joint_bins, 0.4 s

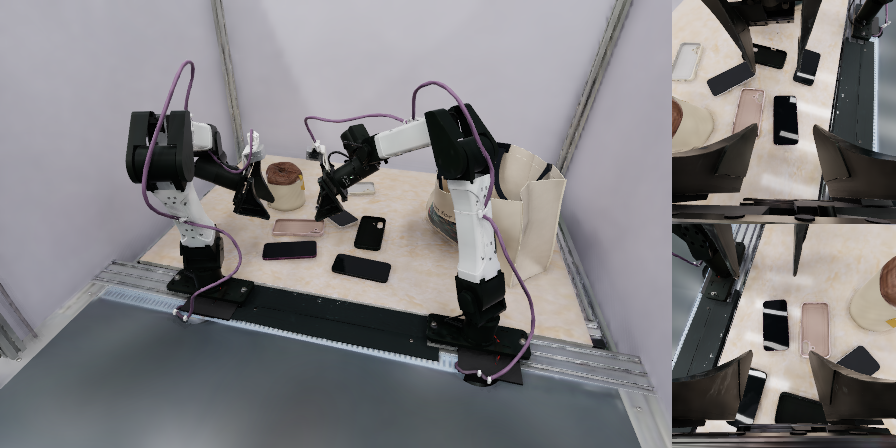R joints 47 112 81 -22 -47 -37, 241 103 126, -26 81 -53, 97 24 -12, 86. L joints 17 69 43 -70 66 93, 189 220 149, 22 -89 -40, -96 -27 6, 85. Camera -570 -147 668, 79 20 -57, 24 -97 0

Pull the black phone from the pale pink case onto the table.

128 127 127 129 127 129 255 128 127 128 129 128 125 255
